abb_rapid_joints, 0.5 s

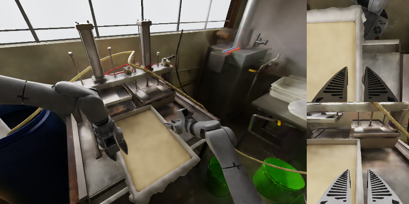R joints -51 -6 -8 -115 -12 -55 32, 621 -78 130, 71 41 -58, 50 -87 0, 51. L joints -63 64 139 -125 7 -3 -54, 393 187 141, 2 -13 -99, -49 86 -12, 50. Base. Camera 53 25 712, 81 0 -59, 0 -100 0
T_ROB_R: MoveAbsJ [-50.8,-6.4,-8.0,-114.9,-12.4,-55.2,31.7], vmax, fine, tool0;
T_ROB_R: g_MoveTo 50.6;
T_ROB_L: MoveAbsJ [-63.1,64.3,139.2,-125.1,7.1,-3.3,-54.4], vmax, fine, tool0;
T_ROB_L: g_MoveTo 49.7;
Set_base [0.0,0.0,0.0];

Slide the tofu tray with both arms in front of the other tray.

T_ROB_R: MoveAbsJ [-51.2,-6.0,-7.9,-113.0,-12.3,-53.3,31.0], vmax, fine, tool0;
T_ROB_R: g_MoveTo 45.8;
T_ROB_L: MoveAbsJ [-61.0,63.4,139.6,-124.4,8.7,-2.7,-52.4], vmax, fine, tool0;
T_ROB_L: g_MoveTo 47.2;
Set_base [-0.1,-0.1,0.0];
